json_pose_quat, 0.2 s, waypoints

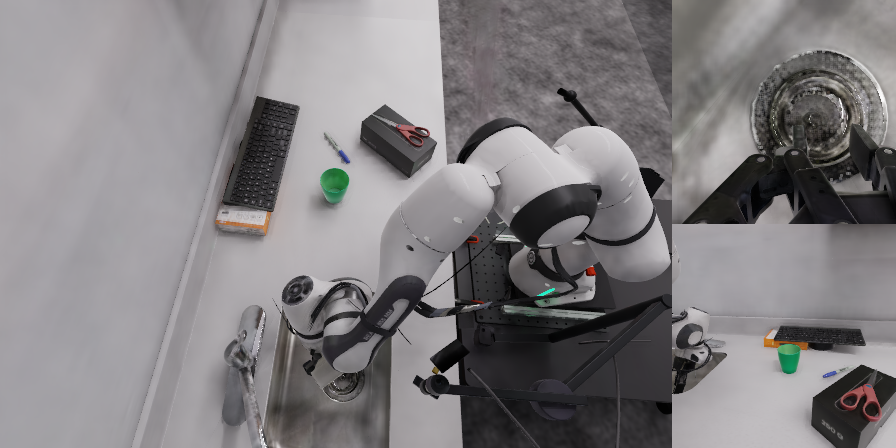R 528 280 33, -26 32 -91, 79 62 -1, 34. Camera 529 369 1030, 3 -45 -89, -100 -7 0
{"arm": {"position": [0.528, 0.280, 0.033], "rotation": [0.190, -0.429, -0.879, -0.090], "gripper": 0.034}}

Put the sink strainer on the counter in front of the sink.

{"arm": {"position": [0.523, 0.286, 0.009], "rotation": [0.189, -0.428, -0.879, -0.090]}}
